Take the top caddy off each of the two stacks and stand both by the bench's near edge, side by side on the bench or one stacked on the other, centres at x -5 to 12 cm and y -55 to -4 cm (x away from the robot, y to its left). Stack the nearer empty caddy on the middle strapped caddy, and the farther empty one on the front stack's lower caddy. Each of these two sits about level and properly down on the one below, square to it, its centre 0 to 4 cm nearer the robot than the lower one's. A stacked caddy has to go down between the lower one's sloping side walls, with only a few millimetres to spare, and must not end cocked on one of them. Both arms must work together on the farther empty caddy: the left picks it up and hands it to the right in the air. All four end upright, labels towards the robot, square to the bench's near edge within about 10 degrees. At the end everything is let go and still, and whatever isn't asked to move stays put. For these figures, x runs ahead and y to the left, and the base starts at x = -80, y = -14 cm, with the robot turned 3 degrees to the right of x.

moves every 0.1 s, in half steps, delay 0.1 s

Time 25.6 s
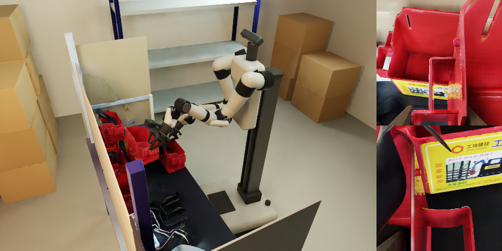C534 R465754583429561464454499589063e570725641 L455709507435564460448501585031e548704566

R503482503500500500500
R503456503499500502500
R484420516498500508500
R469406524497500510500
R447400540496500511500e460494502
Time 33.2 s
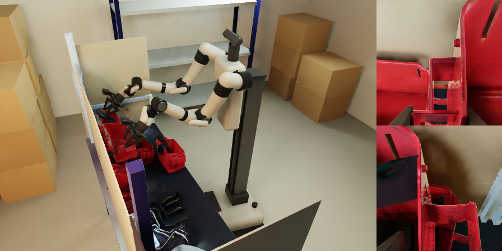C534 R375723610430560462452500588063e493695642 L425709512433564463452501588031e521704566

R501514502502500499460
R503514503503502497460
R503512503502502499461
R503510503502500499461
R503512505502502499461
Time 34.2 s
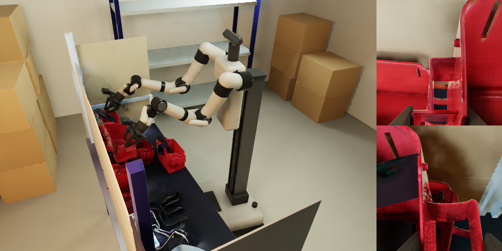C534 R376720611432564464454500589040e493694642 L425709512433564463452501588031e521704566

R520426501498498506490
R551458512
R566482518
R569502527 Le497496512
R568498523 Le497496512
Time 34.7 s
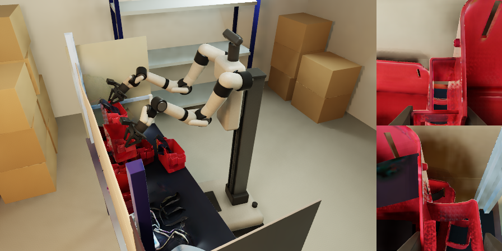C534 R386709615430562465455499589040e496699647 L425709512433564463452501588031e521704567

R568492518498498501490 L499502504
R544490508 L499504504
R545496510
R558496516
R567496520499498502490
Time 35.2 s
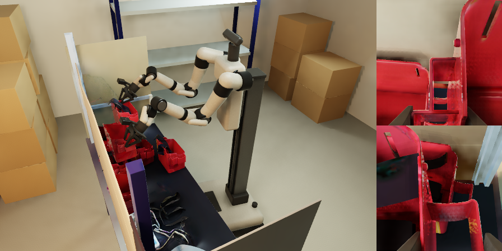C534 R400711620430562465455499589040e506708653 L425709512433565463452500588031e520704568

R543502516
R542504513
R553502518
R564508523
R544514514
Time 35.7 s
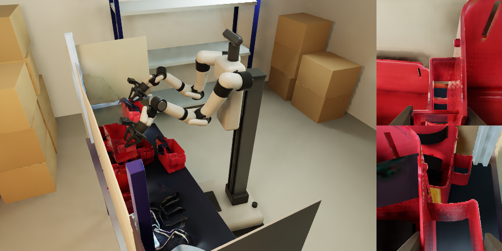C534 R413714626429562466455498590040e517715659 L425709512433564463452501588031e520704568

R542514513 L491502512497500497490
R549508517 L482504522491500495490
R560516522 L476504529489500495490
R541514511e542500544 L485502517493498496490
R528522510 L485504519491498494490
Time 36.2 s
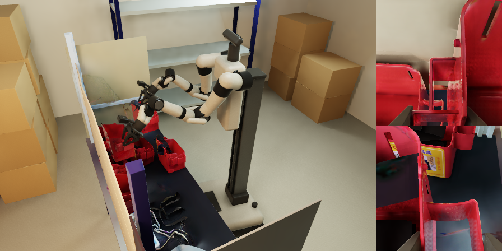C534 R426722632431564465455501589040e531719666 L421711517434564461453506588031e519703571

R527528509498498506490 L476504527486498492490
R538548514 L467502539484500491490
R527534507 L477494523490498497490
R514532502 L484498512494498500490
R506536500498498506490 L485508508492498498490
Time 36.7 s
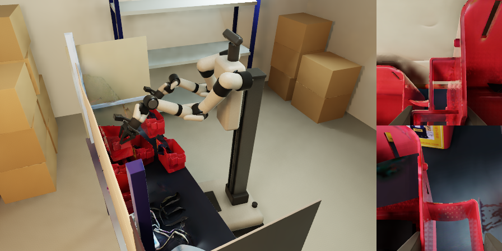C534 R433732636431563465456500590040e543719674 L416714524438564455454516587031e517700575

R512558503 L487522511493498494490
R516560500e530492520 L489520511
R511542499e519490522 L489512510
R502510494 L492512508501498502490
R499494489 L495514509504498501490
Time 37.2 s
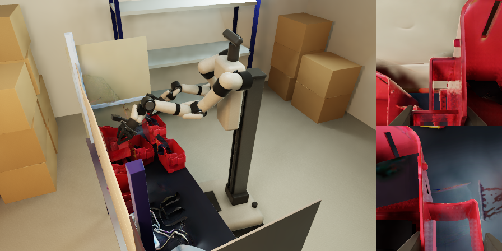C534 R436746639430563466456500590040e549718677 L412718528438563453454520587031e516699577

R496484491 L502522501509498505490
R494484490 L503528495514498508490
R494484490 L507530488517498507490
R494484490e492490514 L507524488513500506490
R496486491e491488518 L506518491511500505490
